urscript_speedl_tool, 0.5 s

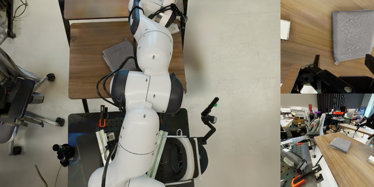R 9 1155 588, -31 94 -14, -83 -34 -44, 88. Camera 1297, -1 97 25, 100 1 0

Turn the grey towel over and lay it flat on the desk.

speedl(in_tool([0.000, 0.000, 0.000, -0.01, 0.01, 0.01]), a=5)
rq_move(0)
